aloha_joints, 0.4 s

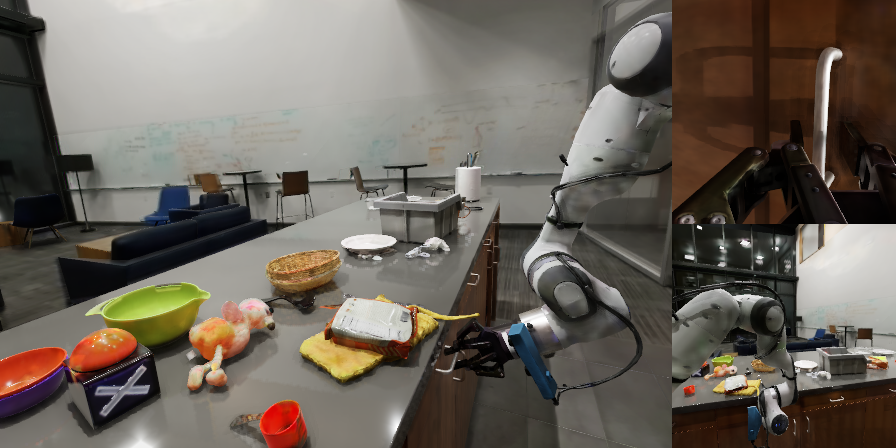R joints -28 42 16 -132 115 130 -83, 525 71 -103, 59 66 -47, 38 29 88, 30. Camera -17 562 377, 90 -37 -21, -39 -92 -6
[-0.484, 0.726, 0.283, -2.309, 2.008, 2.270, -1.453, 0.35]

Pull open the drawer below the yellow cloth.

[-0.493, 0.719, 0.289, -2.315, 2.006, 2.273, -1.455, 0.00]
